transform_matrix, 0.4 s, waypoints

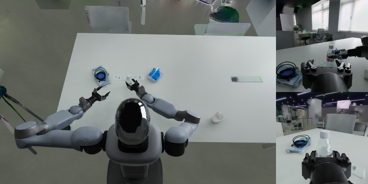R 608 74 98, 78 56 -27, 59 -81 1, 55. L 471 244 177, 77 -60 -21, -62 -79 0, 79. Camera -178 -23 1343, 47 1 -88, 2 -100 0
right matrix: 0.216 0.588 0.779 0.608 0.168 -0.808 0.564 0.074 0.962 0.009 -0.274 0.098; gripper: 0.055
left matrix: 0.164 -0.616 0.771 0.471 -0.132 -0.788 -0.602 0.244 0.978 -0.003 -0.210 0.177; gripper: 0.079

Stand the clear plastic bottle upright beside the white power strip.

right matrix: 0.222 0.588 0.778 0.607 0.169 -0.809 0.563 0.073 0.960 0.007 -0.279 0.095; gripper: 0.068
left matrix: 0.164 -0.617 0.770 0.471 -0.130 -0.787 -0.603 0.244 0.978 -0.001 -0.209 0.177; gripper: 0.080
